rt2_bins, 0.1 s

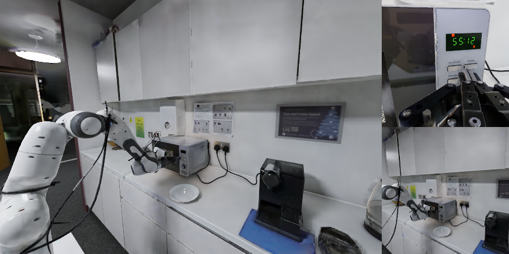R 763 -23 167, 96 -29 0, -29 -96 0, 0. Camera -7 -703 540, 80 59 -13, 59 -81 -2

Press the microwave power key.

0 128 128 128 128 128 128 255
